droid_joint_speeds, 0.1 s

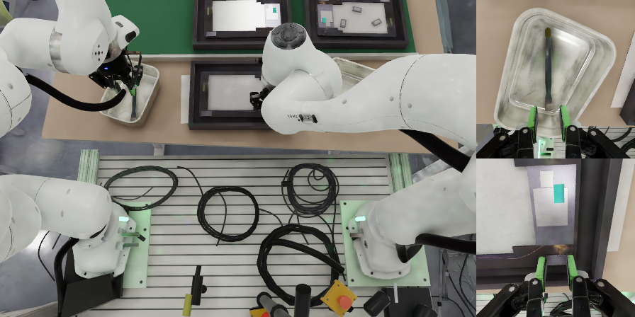R joints 23 -10 25 -147 5 139 45, 298 -90 43, 0 0 -100, 0 -100 0, 24. L joints -8 -26 -7 -154 -5 123 -13, 337 318 90, -11 0 -99, 4 -100 0, 27. Camera -144 10 973, 31 0 -95, 0 -100 0

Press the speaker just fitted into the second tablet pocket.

[0.00, 0.03, 0.00, 0.00, 0.00, 0.01, -0.01, 1.00, 0.00, 0.00, 0.00, 0.00, 0.00, 0.00, 0.00, 0.67]
